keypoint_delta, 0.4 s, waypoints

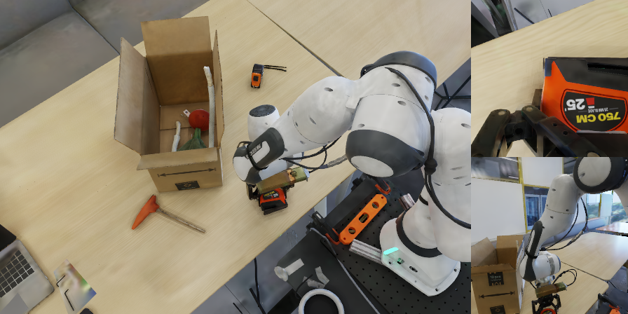R 96 1212 458, 12 92 -38, -95 0 -30, 76. Camera 1228, -1 89 45, 100 1 0

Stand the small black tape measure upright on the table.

R497447483456511532530517563
